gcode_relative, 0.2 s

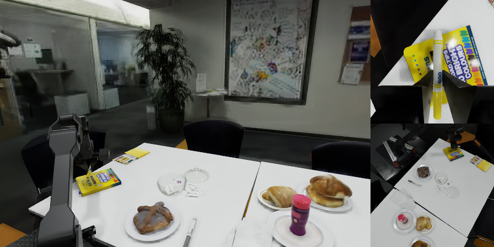R 352 425 73, 19 20 -96, 74 -68 1, 11. Camera -165 -434 538, 80 53 -28, 54 -84 -2

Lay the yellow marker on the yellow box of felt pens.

G91 G1 X1.0 Y-1.5 Z-18.8 A-0.2 B0.9 C0.5 S0.0
